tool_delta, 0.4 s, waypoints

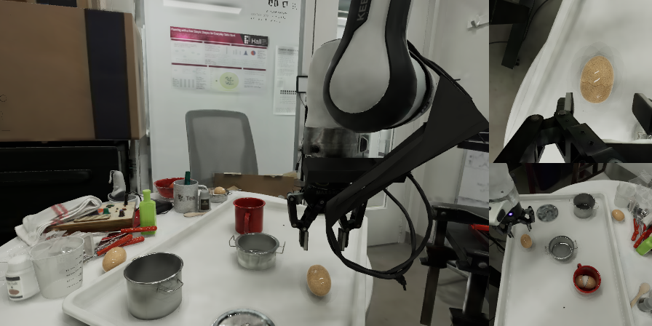R 146 234 455, 0 100 0, -100 0 1, 62. Camera 331, 0 18 98, 100 -1 0

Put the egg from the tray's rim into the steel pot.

R497507541500500511501
